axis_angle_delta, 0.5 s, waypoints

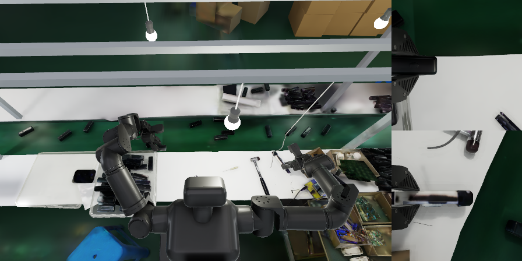R 380 -564 45, 31 15 -94, 44 -90 0, 22. L 493 253 121, -2 -28 -96, -100 6 1, 31. Camera -140 30 1341, 52 -1 -85, -2 -100 0

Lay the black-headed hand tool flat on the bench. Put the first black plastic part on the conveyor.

right position: 0.0 0.0 0.0; gripper: 1.0
left position: 6.1 -2.9 -2.4; rotation: -0.04 -0.11 0.99 4.5; gripper: 1.5
